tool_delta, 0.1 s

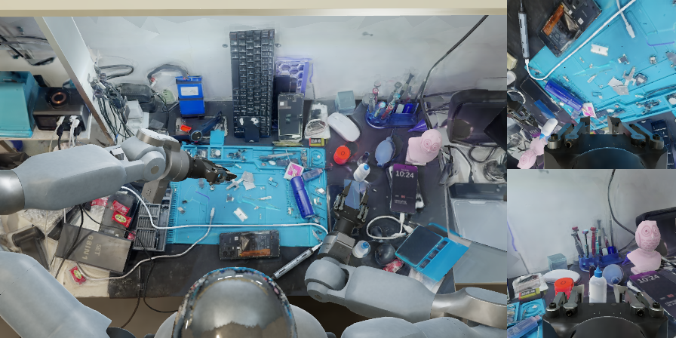R 296 1188 434, 40 23 89, 90 7 -42, 43. L -49 1100 436, 59 78 20, -69 35 63, 25. Camera 1269, 1 93 38, 100 -1 0

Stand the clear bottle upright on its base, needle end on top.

R519498483500499501501 L500500500500500500501
